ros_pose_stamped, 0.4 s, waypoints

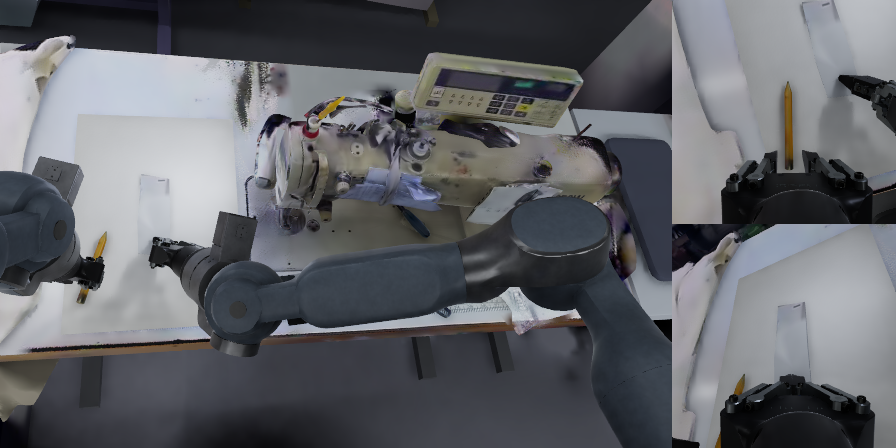R 498 247 14, 57 39 -72, 2 -88 -47, 0. L 423 343 39, 13 -4 -99, -25 -97 0, 30. Camera 146 198 840, 40 -26 -88, -11 -96 24
right_pose: {position: {x: 0.4980, y: 0.2467, z: 0.0137}, orientation: {x: -0.925, y: 0.064, z: -0.293, w: 0.234}}
right_gripper: {position: 0.0000}
left_pose: {position: {x: 0.4231, y: 0.3434, z: 0.0390}, orientation: {x: 0.990, y: -0.125, z: 0.068, w: 0.011}}
left_gripper: {position: 0.0302}

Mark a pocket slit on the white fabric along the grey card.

right_pose: {position: {x: 0.4951, y: 0.2472, z: 0.0097}, orientation: {x: -0.926, y: 0.063, z: -0.291, w: 0.234}}
left_pose: {position: {x: 0.4230, y: 0.3452, z: 0.0384}, orientation: {x: 0.990, y: -0.123, z: 0.069, w: 0.010}}
left_gripper: {position: 0.0298}
